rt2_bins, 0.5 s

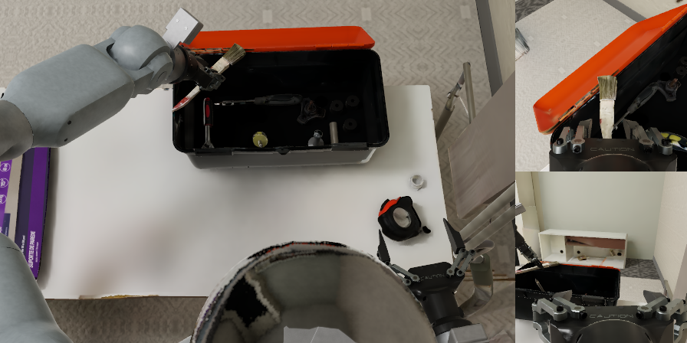R 296 -215 308, 95 14 -28, 15 -99 3, 101. L 651 107 159, 39 -33 -86, -68 -73 -3, 46. Camera 24 27 1269, 35 0 -94, -1 -100 0

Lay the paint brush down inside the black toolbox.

0 128 128 128 128 128 128 0 131 126 124 126 127 128 255
